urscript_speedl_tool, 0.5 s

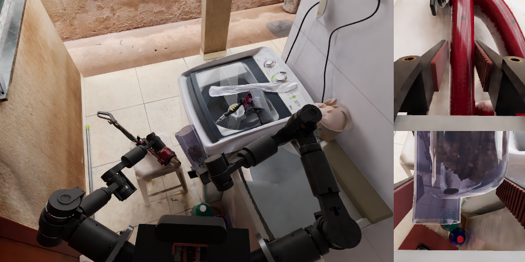R 14 981 490, -20 78 59, 89 -12 45, 83. L -346 1396 818, -25 91 32, 68 -7 73, 30. Camera 1014, 0 82 57, 100 0 0

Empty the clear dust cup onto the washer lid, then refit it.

speedl(in_tool([0.048, 0.030, -0.078, -0.21, -0.04, 0.16]), a=5) # right
rq_move(131) # right
speedl(in_tool([0.000, 0.000, 0.000, 0.00, 0.00, 0.00]), a=5) # left
rq_move(255) # left
